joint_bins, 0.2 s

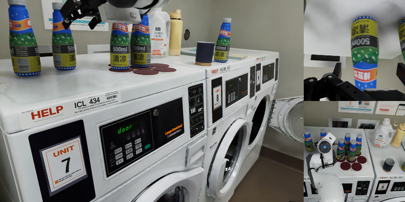R joints -1 15 7 -93 -6 160 2, 816 77 139, 78 7 -62, -11 99 -2, 85. Camera 202 432 145, 61 -72 -33, -75 -66 5

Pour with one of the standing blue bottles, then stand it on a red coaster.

130 130 126 130 125 129 131 254
